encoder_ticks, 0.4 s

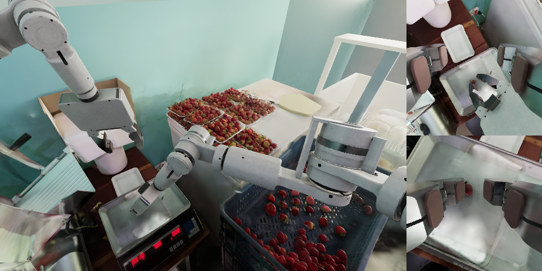R joints -18 115 10 -41 62 57 7, 514 265 148, 28 45 -85, 85 -53 0, 41. L joints -19 65 -6 -78 95 -96 118, 603 300 393, 37 5 -93, 14 -99 1, 102. Torso joints 362. Base. Camera 60 0 874, 78 1 -62, 1 -100 -1
1838,3356,2156,1578,2751,2693,2122,41,1829,2785,1979,1160,3126,953,3393,102,362,0,0,2048

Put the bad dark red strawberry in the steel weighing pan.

1862,3353,2168,1563,2760,2717,2128,101,1829,2785,1979,1160,3126,953,3393,101,362,0,0,2048
